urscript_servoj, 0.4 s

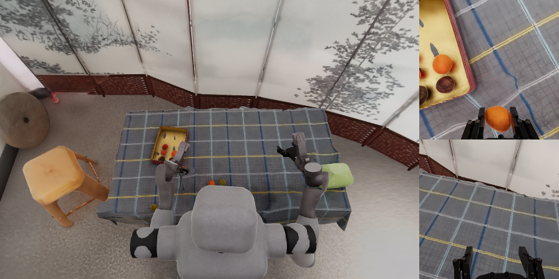R joints -7 21 22 -116 -4 52 41, 471 -354 259, 80 17 -57, 23 -97 4, 70. L joints -2 3 6 -103 54 68 -64, 432 173 91, 38 -20 -90, -45 -90 1, 37. Camera -103 32 1397, 48 -1 -88, -2 -100 -1
servoj([-0.1225, 0.3747, 0.3898, -2.0325, -0.0772, 0.9029, 0.7231]) # right
rq_move(0) # right
servoj([-0.0302, 0.0528, 0.1070, -1.7975, 0.9493, 1.1873, -1.1229]) # left
rq_move(121) # left

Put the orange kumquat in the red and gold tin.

servoj([-0.2645, -0.0536, -0.0037, -1.5346, 1.1047, 1.1900, -1.1653]) # left
rq_move(146) # left
